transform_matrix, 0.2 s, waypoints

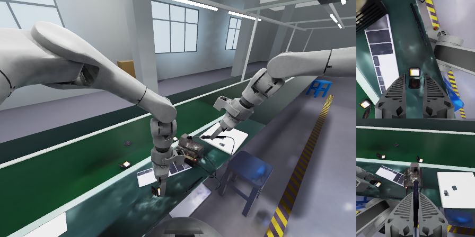R 413 -151 220, 29 32 -90, 74 -68 0, 14. L 256 113 47, -3 10 -99, -95 -30 0, 63. Base. Camera -116 30 634, 87 0 -50, 0 -100 0
right matrix: 0.609 0.736 0.295 0.413 0.663 -0.677 0.321 -0.151 0.435 0.000 -0.900 0.220; gripper: 0.014
left matrix: 0.303 -0.953 -0.034 0.256 -0.947 -0.305 0.105 0.113 -0.110 0.001 -0.994 0.047; gripper: 0.063
base: 0.000 0.000 0.000

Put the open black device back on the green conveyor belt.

right matrix: 0.605 0.740 0.294 0.413 0.668 -0.673 0.319 -0.151 0.434 0.003 -0.901 0.220; gripper: 0.009
left matrix: 0.296 -0.955 -0.025 0.255 -0.951 -0.297 0.088 0.113 -0.091 -0.002 -0.996 0.043; gripper: 0.064
base: -0.001 0.000 0.001
